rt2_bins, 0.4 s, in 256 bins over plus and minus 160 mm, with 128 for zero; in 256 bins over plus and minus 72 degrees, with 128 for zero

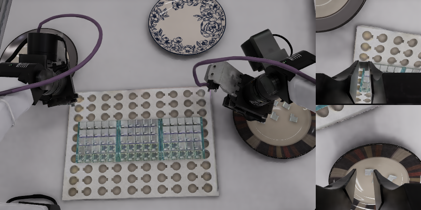R 289 -143 68, 10 30 -95, 96 -29 1, 30. L 309 297 91, 39 7 -92, 22 -97 1, 16. Camera -2 5 854, 36 9 -93, 4 -100 -8

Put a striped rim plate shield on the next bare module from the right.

0 152 79 114 128 127 113 166 74 87 105 129 135 114 219
